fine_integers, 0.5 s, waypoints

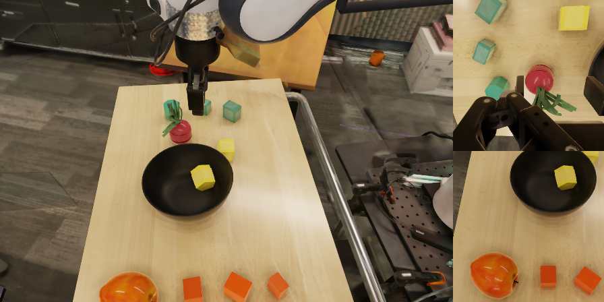R 596 -169 139, 4 -15 -99, 12 98 -15, 67. Camera 594 339 552, -7 -66 -75, -99 10 0
59572,-16867,13872,1877,30828,-2319,6660

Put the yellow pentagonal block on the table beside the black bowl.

61636,-3774,9847,-3803,32403,-3814,6637
